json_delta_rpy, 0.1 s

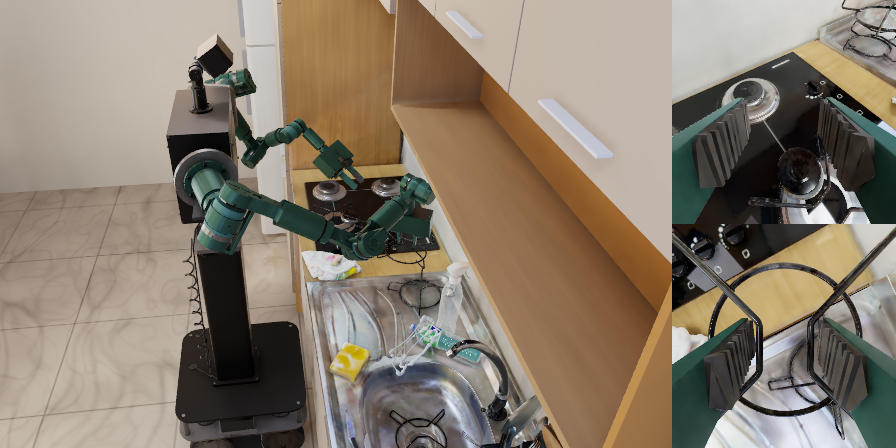R 558 -114 148, 14 32 -94, 89 -46 -2, 41. L 451 244 169, 65 -48 -59, -59 -81 0, 46. Camera 124 -1615 1273, 11 82 -56, 99 -13 0

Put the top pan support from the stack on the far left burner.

{"right": {"position": {"x": -9.6, "y": 16.6, "z": -0.1}, "rotation": {"roll": -0.1, "pitch": -0.3, "yaw": 4.9}, "grip": 0.00}, "left": {"position": {"x": -6.6, "y": -26.5, "z": 1.4}, "rotation": {"roll": 0.5, "pitch": 0.6, "yaw": -1.7}, "grip": 0.56}}
